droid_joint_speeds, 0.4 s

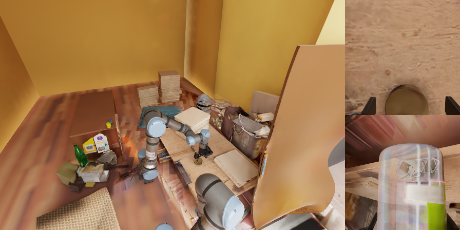R joints -78 -122 -140 46 126 144, 495 -174 95, 51 71 -48, -85 49 -19, 77. L joints -86 -100 -119 -52 90 88, 486 209 83, -1 0 -100, -99 -10 1, 88. Camera -69 -676 1210, 26 80 -54, 95 -30 0

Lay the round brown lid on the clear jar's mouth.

[0.38, -0.37, 0.13, 0.69, -0.24, 0.60, 0.58, 0.08, -0.09, -0.07, 0.16, 0.00, 0.08, 0.00]
